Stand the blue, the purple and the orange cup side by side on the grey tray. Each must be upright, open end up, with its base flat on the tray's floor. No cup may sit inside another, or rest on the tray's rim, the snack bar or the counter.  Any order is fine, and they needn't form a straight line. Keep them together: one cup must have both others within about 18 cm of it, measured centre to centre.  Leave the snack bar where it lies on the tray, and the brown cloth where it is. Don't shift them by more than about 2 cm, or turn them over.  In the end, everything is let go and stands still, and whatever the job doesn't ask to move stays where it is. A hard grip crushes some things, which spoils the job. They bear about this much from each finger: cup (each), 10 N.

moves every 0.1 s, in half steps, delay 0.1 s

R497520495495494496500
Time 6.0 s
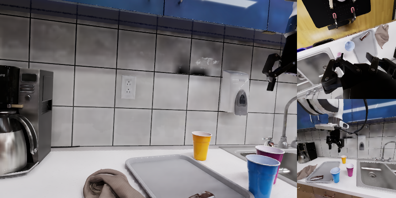C503 R601504395482598500402482501088e610419276

R495538489492486491500
R489562481484476484500
R489578476480466478500
R487584475476460475500
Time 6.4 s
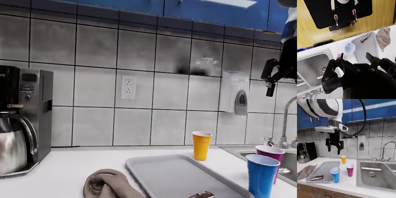C503 R599510393487599493401487495088e610419280

R489582476475458474500
R490574478474456472500
R488568479474456472500
R486562483474456472500
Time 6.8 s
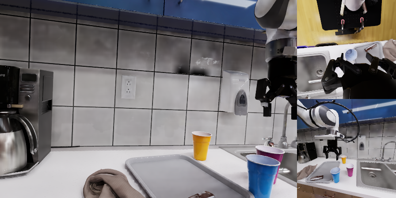C503 R596523389502598480403497476088e607417289

R482558488472456473500
R478550500472456473500
R474544511472456473500
R469538526471456472500
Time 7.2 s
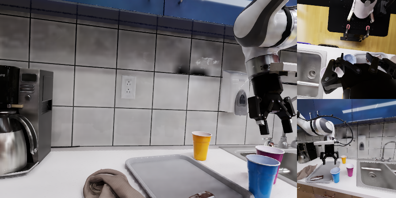C503 R592532386519593470410504457088e602417300

R468534534471458472500
R466532545471458472500
R465530551471458472500
R464528557471458472500
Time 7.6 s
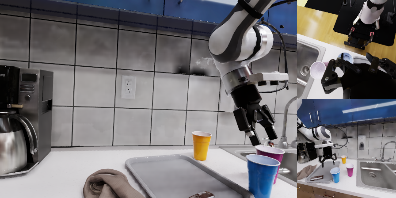C503 R587538389537585464422508438088e595420315

R463528559471458472500
R464528564471458472500
R462528565471458472500
R462532568471458472500
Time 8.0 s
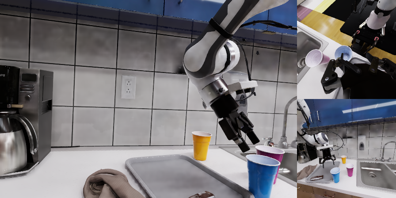C503 R581543395555575463437508423088e586427329

R460534569472460473500
R471524556479470480500
R477524552483474483500
R484520547484478484500
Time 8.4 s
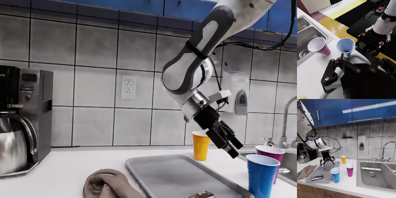C503 R576549401569564466452505413088e578435340

R486516543485480486500
R486516539486482487500
R487510531490486490500
R493508525492488491500
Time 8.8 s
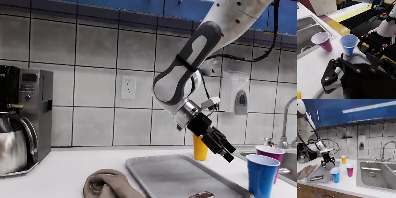C503 R574553405574559468459502409088e574441345

R496506519493488490500
R501506516494488492500
R501508516494490492500
R503508515493490493500
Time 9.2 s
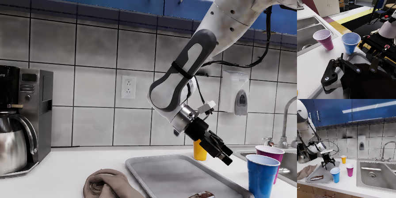C503 R574556407577556470463501407088e572444347

R501506516494490495500
R500500514495492493500
R499494513497494495500
R498492511498496497500
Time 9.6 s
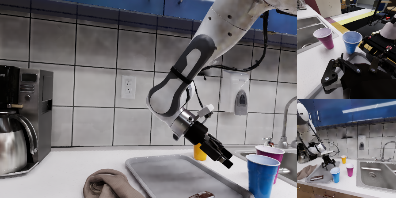C503 R575558407579554471465500406088e571446348

R498490511
R500488510
R498490508
R499496506
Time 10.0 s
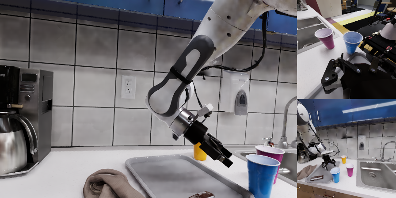C503 R575557408579553471466500406088e570446349

hold
hold
hold
hold
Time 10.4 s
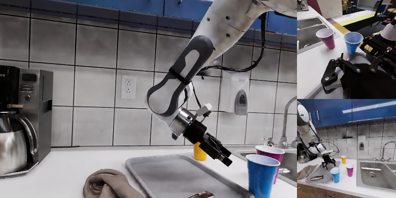C503 R575557409580553471466500406088e570447349

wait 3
R516504491
R531510486
R553518475
R570524471
